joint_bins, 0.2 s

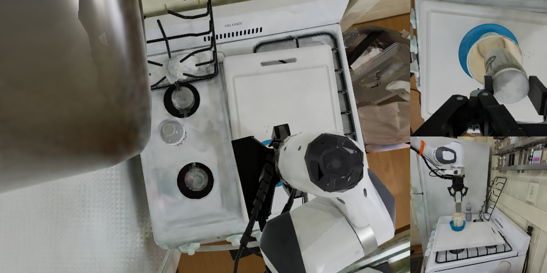R joints -17 -17 30 -131 10 116 106, 450 124 287, 0 0 -100, 99 -17 0, 39. Camera 507 261 1095, 6 -2 -100, -38 -92 -1

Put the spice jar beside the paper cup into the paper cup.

128 130 129 123 128 135 128 0
